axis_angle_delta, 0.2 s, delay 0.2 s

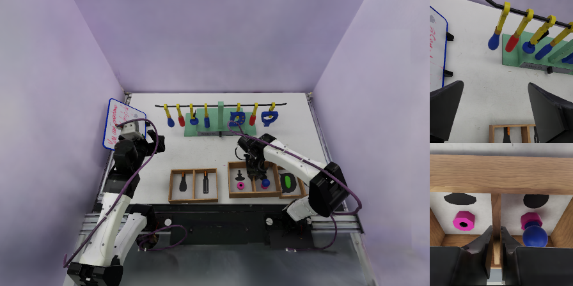R 172 -156 90, 6 -3 -100, 1 -100 3, 8. L 279 267 254, 96 -8 -26, 0 -96 28, 88. Camera -165 7 950, 52 1 -86, 0 -100 -1

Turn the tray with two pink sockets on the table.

right position: 0.0 1.4 -2.5; rotation: 0.83 -0.51 0.23 2.3; gripper: 0.0
left position: 0.0 0.0 0.0
